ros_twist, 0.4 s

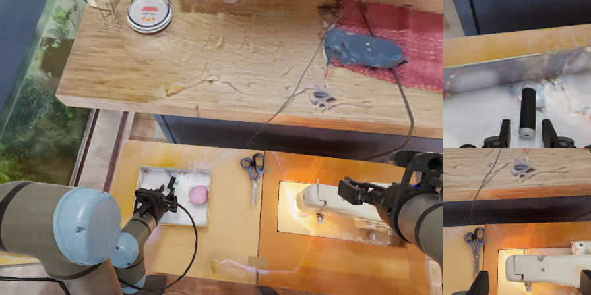R 371 -370 430, 49 0 -87, -3 -100 -1, 88. L 395 138 23, 70 -12 -71, -16 -99 0, 35. Camera 220 -114 985, 34 8 -94, 10 -99 -4

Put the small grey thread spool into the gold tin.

right_twist: {linear: {x: -0.047, y: -0.139, z: -0.128}, angular: {x: -0.01, y: -0.30, z: 0.11}}
right_gripper: {position: 0.071}
left_twist: {linear: {x: 0.001, y: 0.006, z: 0.170}, angular: {x: 0.00, y: 0.01, z: 0.00}}
left_gripper: {position: 0.036}
